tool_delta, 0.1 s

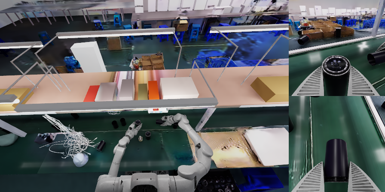R 169 1239 675, -43 84 32, 15 -29 95, 64. L -107 1174 628, 35 42 83, 92 0 -39, 67. Camera 1320, -2 75 66, 100 3 0

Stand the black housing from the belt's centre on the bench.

R499494494499496491459 L511511489499500500459
